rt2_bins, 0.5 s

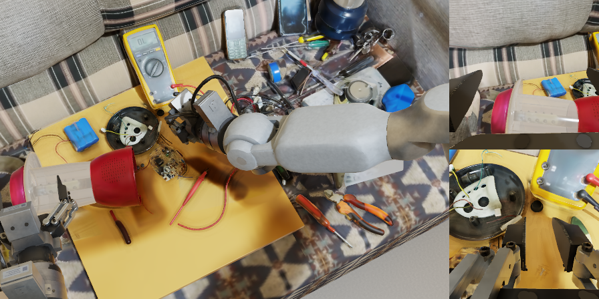R 640 -79 46, 69 26 -67, 35 -94 -1, 27. L 534 215 238, 94 -13 -30, -15 -99 -2, 98. Camera 123 51 1076, 35 -18 -92, -45 -89 0

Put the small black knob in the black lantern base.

0 151 136 106 128 128 128 195 128 128 128 128 128 128 0
